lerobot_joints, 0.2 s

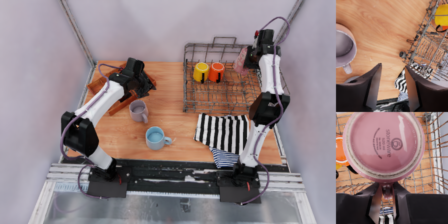R joints -8 124 130 -54 -1 3, 538 -374 212, 66 -7 -75, -16 -99 -6, 15. L joints -21 89 79 -39 1 -56, 370 125 198, 59 -25 -77, 38 -75 54, 43. Camera -199 11 928, 52 3 -85, 4 -100 -1
{"right_j1.pos": -7.5, "right_j2.pos": 124.1, "right_j3.pos": 130.0, "right_j4.pos": -53.7, "right_j5.pos": -1.4, "right_j6.pos": 2.8, "right_grip.pos": 17, "left_j1.pos": -21.3, "left_j2.pos": 88.9, "left_j3.pos": 78.6, "left_j4.pos": -38.7, "left_j5.pos": 0.7, "left_j6.pos": -55.7, "left_grip.pos": 50}

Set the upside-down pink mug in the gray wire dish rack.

{"right_j1.pos": -6.8, "right_j2.pos": 124.7, "right_j3.pos": 130.2, "right_j4.pos": -51.5, "right_j5.pos": -3.9, "right_j6.pos": -3.3, "right_grip.pos": 0, "left_j1.pos": -22.2, "left_j2.pos": 96.2, "left_j3.pos": 82.0, "left_j4.pos": -49.4, "left_j5.pos": -8.0, "left_j6.pos": -53.0, "left_grip.pos": 48}
